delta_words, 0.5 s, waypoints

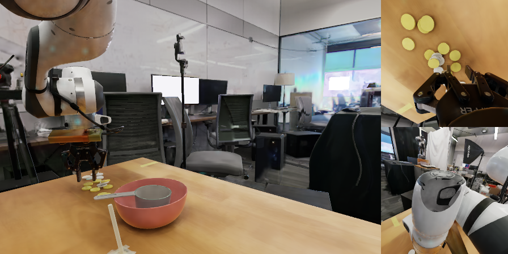R -342 258 708, -1 100 6, -99 0 -16, 39. Camera 285, 0 14 99, 100 2 0

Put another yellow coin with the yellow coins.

R down 15 tipaway 0 close 1
